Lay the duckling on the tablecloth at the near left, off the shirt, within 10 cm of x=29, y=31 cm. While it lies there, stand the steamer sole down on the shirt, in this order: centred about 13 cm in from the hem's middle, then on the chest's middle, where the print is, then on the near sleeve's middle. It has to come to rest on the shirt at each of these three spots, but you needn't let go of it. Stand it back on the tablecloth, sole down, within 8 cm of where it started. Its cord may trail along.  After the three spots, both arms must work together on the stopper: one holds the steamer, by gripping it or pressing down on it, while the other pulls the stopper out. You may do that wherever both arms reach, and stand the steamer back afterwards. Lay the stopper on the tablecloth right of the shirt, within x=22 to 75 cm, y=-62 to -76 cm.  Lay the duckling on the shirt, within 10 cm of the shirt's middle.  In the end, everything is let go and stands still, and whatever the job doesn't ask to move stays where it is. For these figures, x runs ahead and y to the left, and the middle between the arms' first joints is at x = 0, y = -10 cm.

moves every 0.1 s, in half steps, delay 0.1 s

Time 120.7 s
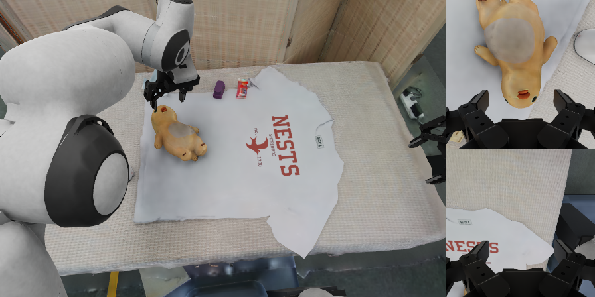C562 R620647318472596496513500401085e578544224 L461676381477596485417473451085e450569282

L484582486
L485582492
L490562501
L491558507506498501500
L493552511506498501500
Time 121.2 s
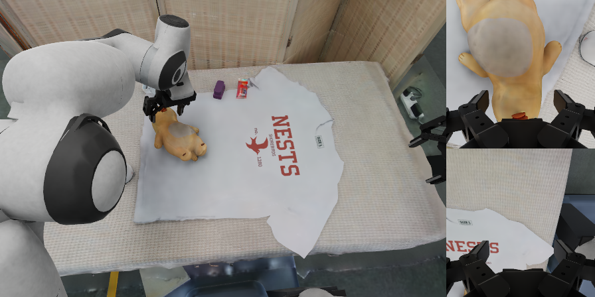C562 R620647318472596497513500401085e578544224 L458687376477596484417473452085e449570283

L494552513506496501500
L496546514506496501500
L496544514506496501500
L496540514506496501500
L496538514506496501500
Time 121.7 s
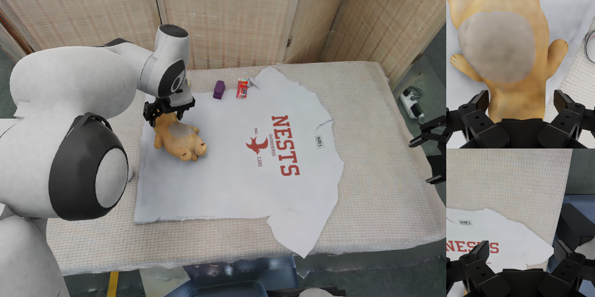C562 R620647318472596497513500401085e578544224 L457692376477596485416473452085e449571284

L494538513506494501500
L495540511504494500500
L495542511504494500500
L497538512504494500500
L498532514506494501500
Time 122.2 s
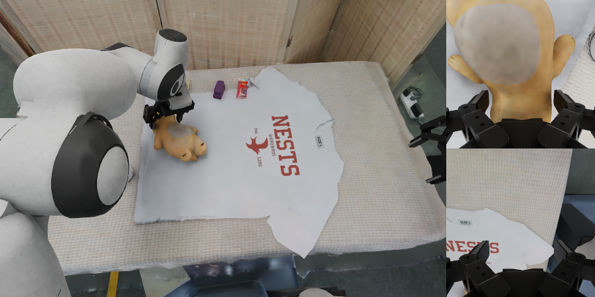C562 R620647318472596497513500401085e578544224 L456695375478596485416473452085e449572285

L498526514506496501500
L498522514506496501500
L500522514506496501500
L500520514506494501500
L501520512504496500500
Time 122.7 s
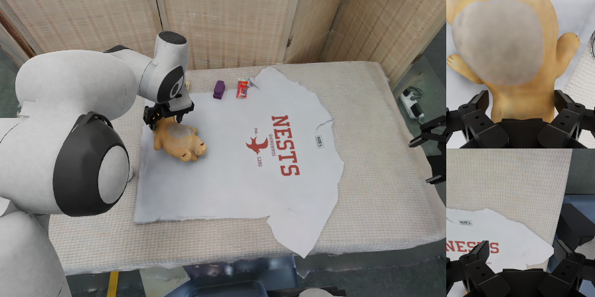C562 R620647318472596497513500401085e578544224 L456697376478596486416473452085e448573285

L501516510
L503512508
L503510506
L505506507
L505504507
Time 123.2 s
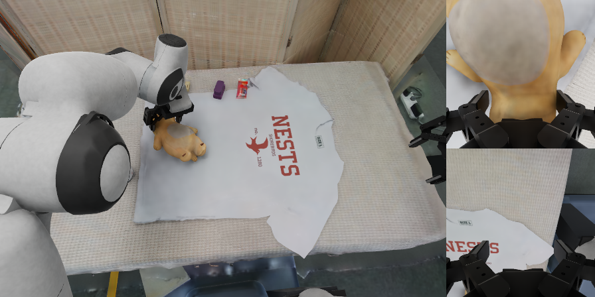C562 R620647318472596497513500401085e578544224 L455698376477596487417474450085e448574286

L505502507
L504500504
L504498502
L504496500
L504494500
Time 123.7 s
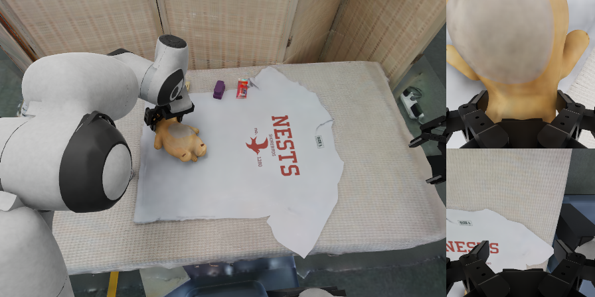C562 R620647318472596497513500401085e578544224 L455700377478597487417474450085e448575287

L502494498
L500494498
L498494498
L498496498
L498496498
L498496496
L498496496
L498496496
L498496496
L498496496500498502460
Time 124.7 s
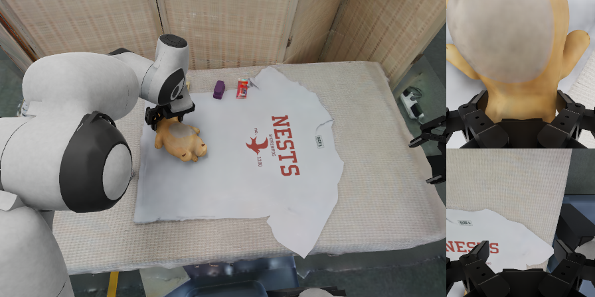C562 R620647318472596497513500401085e578544224 L456699378478597487417474450085e448575287

L498496496500498502460
L498496496500500500460
L498502496500500500460
L498502496500500500460
L498502496500500500460
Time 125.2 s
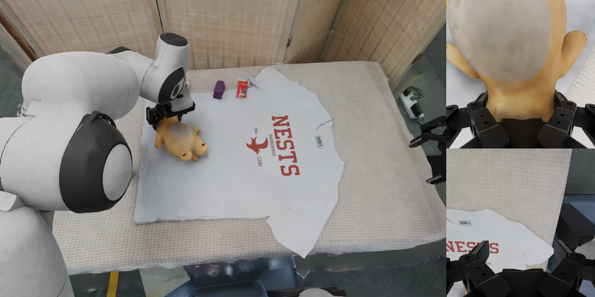C562 R620647318472596497513500401085e578544224 L456699378478597487417474450072e449574286

L498502496
L498502496
L498502496
L498502496
L498502496
L498502496
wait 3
L498482498
L498464498
L497430492
L495398487
L486382462500494500490
L477380437498488498490
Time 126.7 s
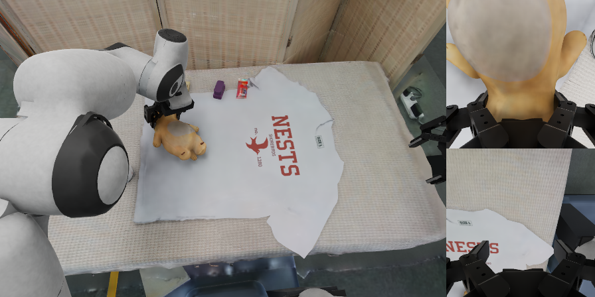C562 R620647318472596497513500401085e578544224 L455693377477596487418473449072e448571283

L470410414498482498490
L466440399498478496490
L464464393499476494490
L477480421499482494490
L480484427501482492490
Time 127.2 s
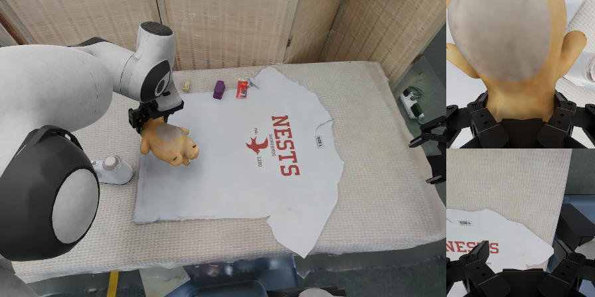C562 R620647318472596497513500401085e578544224 L448681362476596484424471442072e446559271

L482486429503482492490
L479486423505480493490
L485484442505484495490
L481480437505484495490
L480478433505482495490
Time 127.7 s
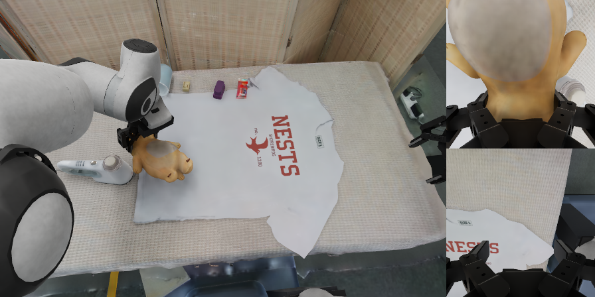C562 R620647318472596497513500401085e578544224 L442682347478595480431470434072e444553262

L477480425505480493490
L483480444505484493490
L479480439507484493490
L477480437507482495490
L470482426505478495490
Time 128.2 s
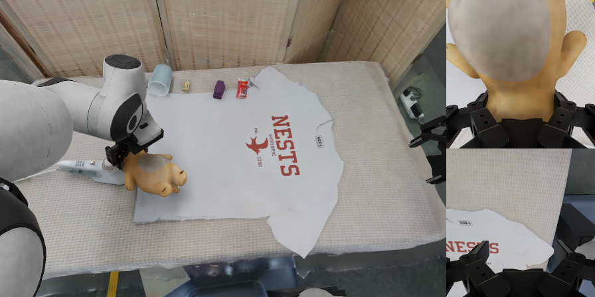C562 R620647318472596497513500401085e578544224 L438682335480596479437471428072e443549254

L475482441505482495490
L467484440505480495490
L463484437504478496490
L458484429504476496490
L468484448504480496490
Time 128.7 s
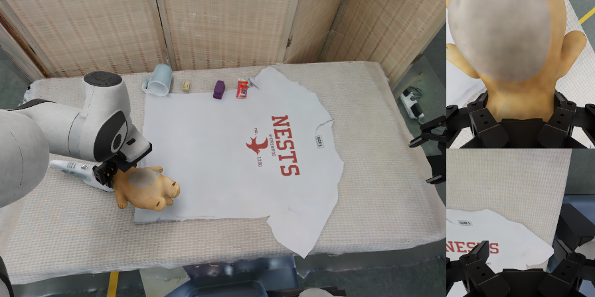C562 R620648318472596496513500401085e578544224 L431681322483596476446471421072e441546244

L462484447507480495490
L458482449507478495490
L452482442507474495490
L465482460506480497490
L461482459508482497490
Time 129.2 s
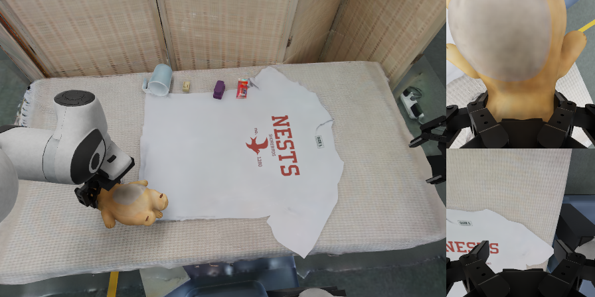C562 R620648318472596496513500401085e578544224 L422682308487595473458470414072e440544235

L454480460508484497490
L443482453508482499490
L451480468508486499490
L441480471508488501490
L431480472508490501490
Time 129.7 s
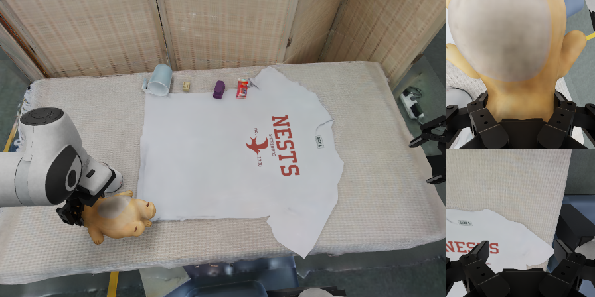C562 R620648318472596496513500401085e578544224 L415682298491596473467471410072e439543228

L415482468506488503490
L428482479506492503490
L421482483506492503490
L415482486506492503490
L403482485506490503490
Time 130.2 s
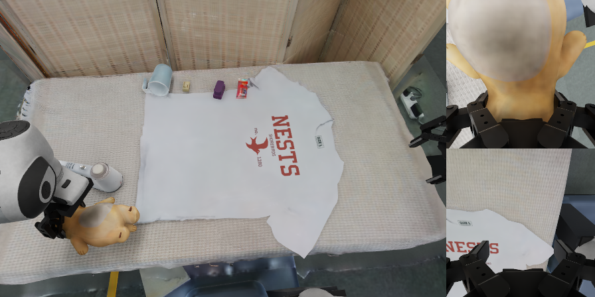C562 R620648318472596496513500401085e578544224 L403682291494596473478472407072e437543224

L419482490506494501490
L412488492504492502490
L406492493504490502490
L402496492502490504490
L402510496502490504490
